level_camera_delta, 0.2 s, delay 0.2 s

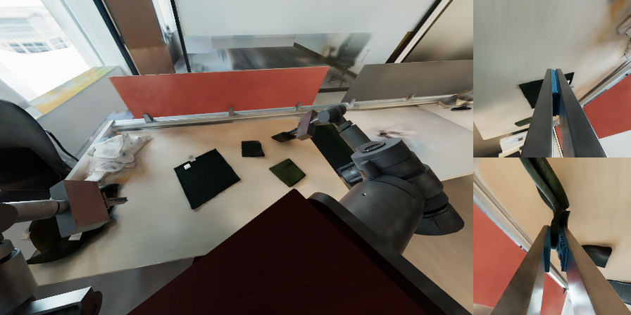R 358 544 663, -23 82 53, -33 44 -84, 9. L -438 496 198, 12 88 46, -55 -33 77, 0. Base. Head -34 50. Camera 694, 0 77 64, 100 0 0

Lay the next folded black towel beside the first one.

R484513490496499494491 B500500500 E500500
